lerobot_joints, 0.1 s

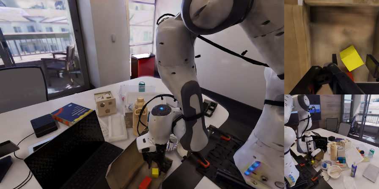R joints 39 46 -11 -146 -36 194 -38, 298 203 39, -1 0 -100, -97 -24 1, 53. Camera 45 526 662, 65 -59 -48, -66 -75 2
{"j1.pos": 38.9, "j2.pos": 46.1, "j3.pos": -11.2, "j4.pos": -145.8, "j5.pos": -36.5, "j6.pos": 193.7, "j7.pos": -38.3, "grip.pos": 60}

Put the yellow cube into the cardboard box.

{"j1.pos": 39.1, "j2.pos": 45.6, "j3.pos": -11.3, "j4.pos": -145.7, "j5.pos": -35.9, "j6.pos": 193.3, "j7.pos": -38.2, "grip.pos": 60}
